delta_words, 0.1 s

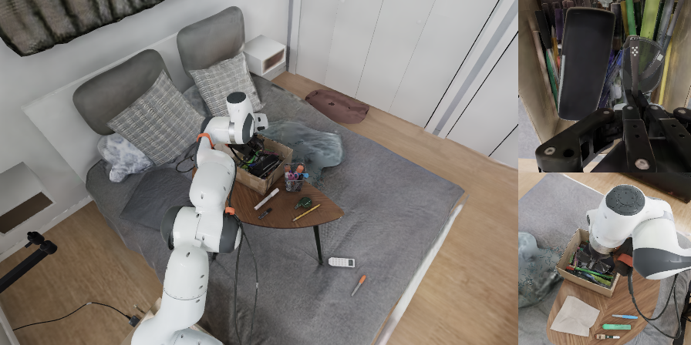R -24 953 921, 16 97 19, -80 1 60, 6. Camera 1094, 0 77 64, 100 0 0

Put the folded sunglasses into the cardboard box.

R right 2 up 5 away 11 tipaway 1 ccw 2 close 6
